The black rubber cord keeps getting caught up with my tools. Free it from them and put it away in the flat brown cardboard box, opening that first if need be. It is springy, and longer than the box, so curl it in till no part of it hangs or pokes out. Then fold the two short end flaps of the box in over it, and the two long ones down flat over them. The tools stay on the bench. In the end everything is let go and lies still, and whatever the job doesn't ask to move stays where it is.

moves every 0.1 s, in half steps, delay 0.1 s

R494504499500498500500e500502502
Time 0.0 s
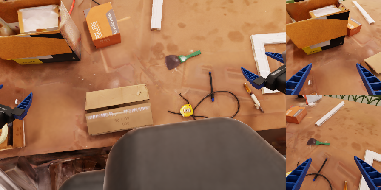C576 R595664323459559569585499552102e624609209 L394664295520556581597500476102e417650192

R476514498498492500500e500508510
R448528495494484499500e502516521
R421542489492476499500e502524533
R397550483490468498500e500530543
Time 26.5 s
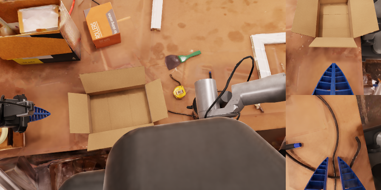C576 R566724283526597497488500401022e599612283 L413685278559580510517500401000e384607210

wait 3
R500504500
R500506500
R498506500
R498506498
R500500500
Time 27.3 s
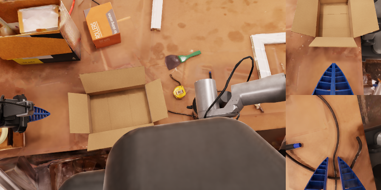C576 R566725283526597497488501401022e599612283 L413685278559580510517500402000e384607210

hold
R500498500
R500496500
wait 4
R498500502500500500479
R498502500500500500479
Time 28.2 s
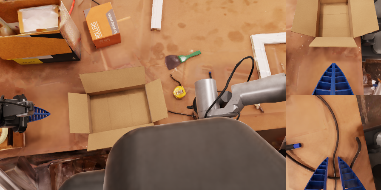C576 R566725283526597497488500401016e599612283 L413685278559580510517500402000e384607210

R500480500500500500490
R500458500
R501438504
R501432504
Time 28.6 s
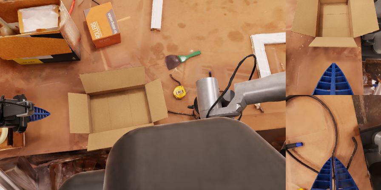C576 R566719282526597496488499401005e601608283 L413685278559580510517500402000e384607210

R501422506
R501416504
R501408508
R501402506e511420498
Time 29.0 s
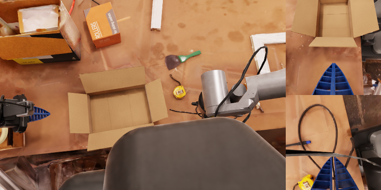C576 R566704282526597496487499401005e604598283 L413685278559580510517500402000e384607210

R501392508e509412494
R500388510
R502430513
R500476512
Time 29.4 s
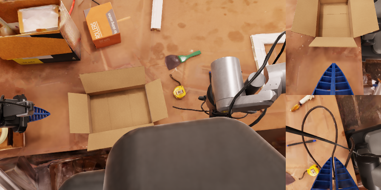C576 R565684282525597496487499401005e607584281 L413685278559580510517500402000e384607210

hold
hold
hold
hold
hold
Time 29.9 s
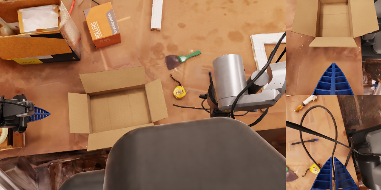C576 R565682283525597497487500401005e607583281 L413685278559580510517500402000e384607210

hold
hold
hold
R492484501500516500496
R484468501500532500496
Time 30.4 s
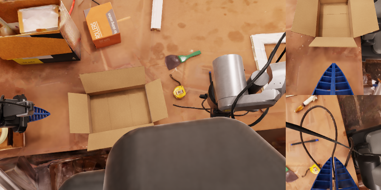C576 R566682283526597496485500401005e607582281 L413685278559580510517500402000e384607210

R475464512502536500496
R475466514502536500496e480468511
R473468513502536500496e477464512
R468472517504536501496
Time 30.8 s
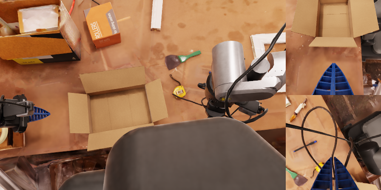C576 R562675283524596489460500408005e604578282 L413685278559580510517500402000e384607210

R465476516502536500496
R465478516502536500496
R466480518502536500496
R464482518502536500496e474472511
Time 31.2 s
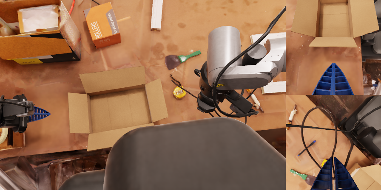C576 R555670285521596484437500423005e600575284 L413685278559580510517500402000e384607210

R462486517502536500496e469470513
R462488521502536500496
R460492519500536502496
R456494518502536502496
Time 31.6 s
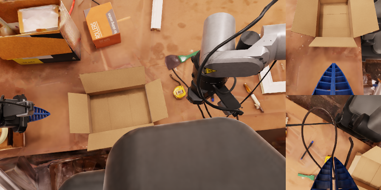C576 R548667288516596479419501442005e595571287 L413685278559580510517500402000e384607210

R454498520500536500496e467488514
R452500518498536500496e465488516
R456500520498538500496
R454502518498538500496
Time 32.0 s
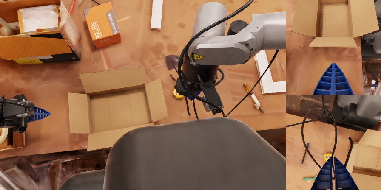C576 R539666291511596474406501466005e589570290 L413685278559580510517500402000e384607210

R454502518496538499496
R453502514496536499496
R453502514496536499496
R451502511496536501496
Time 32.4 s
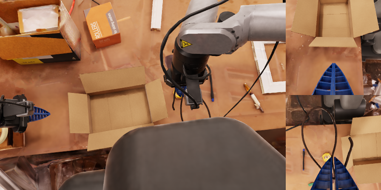C576 R530666293504595469400502493005e584571292 L413685278559580510517500402000e384607210

R451502513496538501496
R452502509496538501496
R452504507496538501496
R452504505495536503496
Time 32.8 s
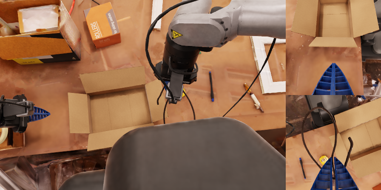C576 R521666295495594466402502520005e579572294 L413685278559580510517500402000e384607210

R452504505495536503496
R455504504495538503496
R455502502495538503496
R457504500493538503496
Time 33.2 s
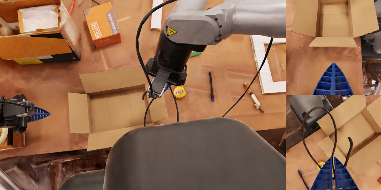C576 R511666295484593465411502545005e577573295 L413685278559580510517500402000e384607210

R458504498495536503496
R458504498495536503496
R459502492495536503496
R458502494497536504496
